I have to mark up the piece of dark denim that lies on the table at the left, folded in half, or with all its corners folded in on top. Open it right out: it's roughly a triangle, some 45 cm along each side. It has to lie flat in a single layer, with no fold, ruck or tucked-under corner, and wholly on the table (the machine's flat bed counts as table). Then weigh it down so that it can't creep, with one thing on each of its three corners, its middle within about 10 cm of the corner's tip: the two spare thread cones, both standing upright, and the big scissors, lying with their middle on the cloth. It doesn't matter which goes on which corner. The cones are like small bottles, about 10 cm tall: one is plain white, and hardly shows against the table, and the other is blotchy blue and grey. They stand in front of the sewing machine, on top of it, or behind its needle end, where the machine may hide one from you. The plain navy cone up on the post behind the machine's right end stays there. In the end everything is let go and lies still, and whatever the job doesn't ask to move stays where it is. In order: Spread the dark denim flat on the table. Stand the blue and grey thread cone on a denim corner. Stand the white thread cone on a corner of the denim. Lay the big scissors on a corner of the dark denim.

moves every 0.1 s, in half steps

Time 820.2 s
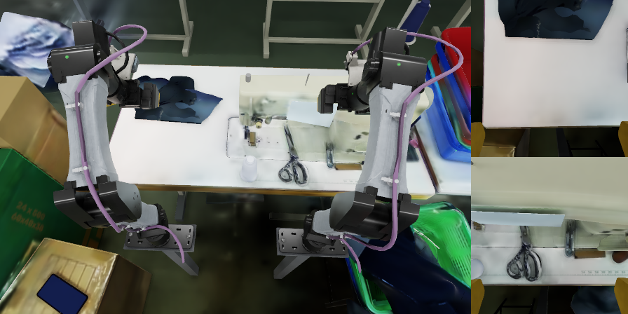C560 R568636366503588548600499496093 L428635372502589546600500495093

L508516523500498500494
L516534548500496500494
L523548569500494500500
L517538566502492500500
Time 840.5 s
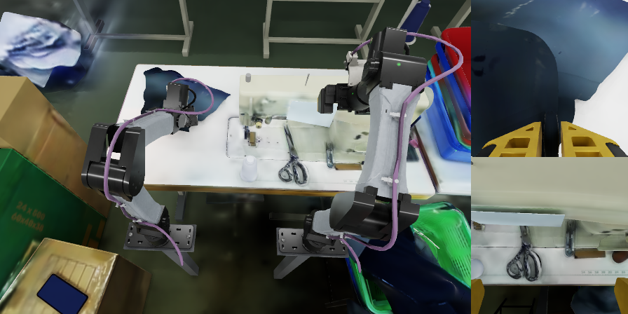C560 R568637366503588548600499496093 L450690403498576565599495509009

L494592461459498507491
L493588459461498506491
L493586459462498506491
L493586459462498506491
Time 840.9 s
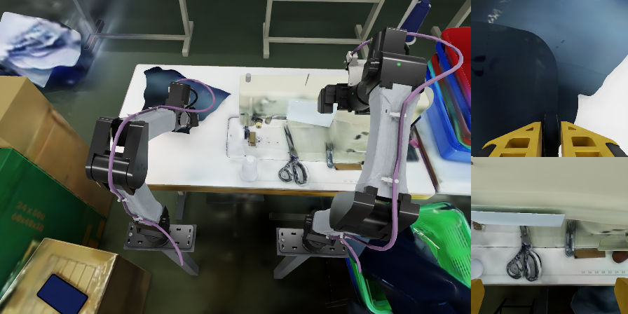C560 R568637366503588548600499496093 L450693403497579561600497509009

L493586457462498506491
L493580457464498506491
L493574457466498505491
L493568457468498505491
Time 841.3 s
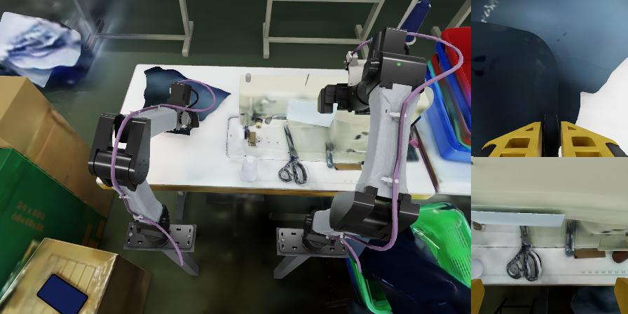C560 R568637366503588548600499496093 L450695403496581559600498509009

L493566457468498505491
L493566457470498505491
L493568455470498505491
L493560457472498505491
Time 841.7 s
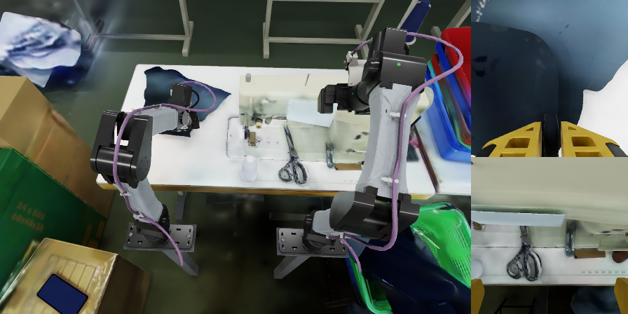C560 R568637366503588548600499496093 L450699403496583555600499509009

L491546459476498504491
L492532465482498503491
L493526471484498503491
L494522475488498502491
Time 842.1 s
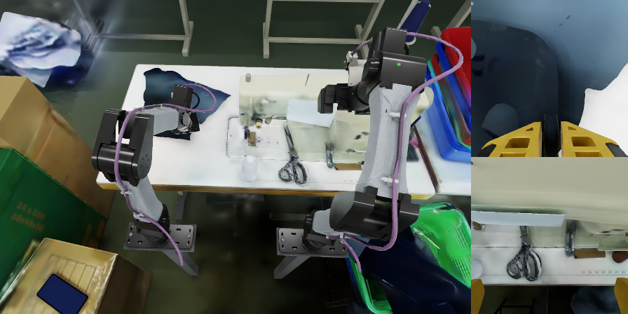C560 R568637366503588548600499496093 L450701401496586552600500509009

L494520477488498502491
L495518481492498501491
L496514487494498501491
L498510490
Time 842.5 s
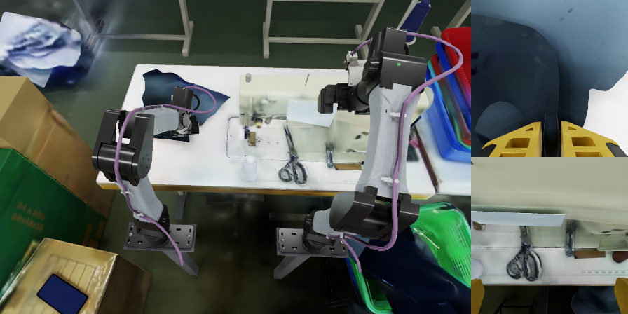C560 R568637366503588548600499496093 L449703399495587548600501509009

L499504496
hold
hold
L500500500500500500531
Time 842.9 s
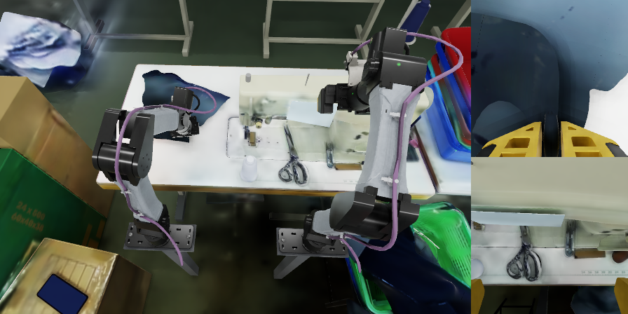C560 R568637366503588548600499496093 L449703398495588548600501510013

L500500500500500500531
L500500500500500500523
L502492512
L502490514506502499500
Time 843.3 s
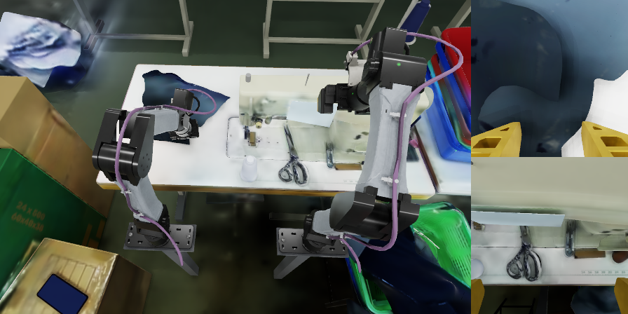C560 R568637366503588548600499496093 L449705396494589545599501510039

L502490514506502499500
L502490514506502499500
L501460520506496499500
L498432527504490497500
L495430531501474496500
L488442528499458494500
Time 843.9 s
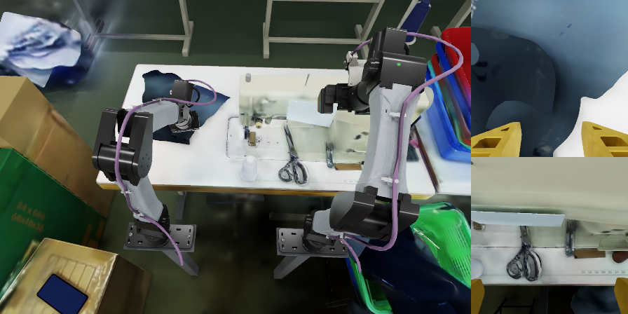C560 R568637366503588548600499496093 L450697401494588547599498516039

L482470515493448495500
L475492508487442496500
L473498508486440498500
L473494510488440498500
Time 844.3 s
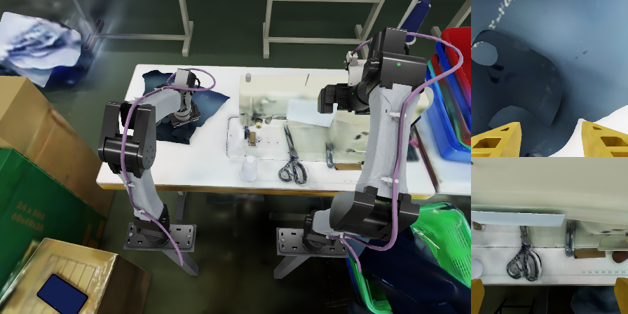C560 R568637366503588548600499496093 L448695405487590541591495541039

L474488512488438498500
L473488510488438498500
L471488511488438498500
L470490505486438498500
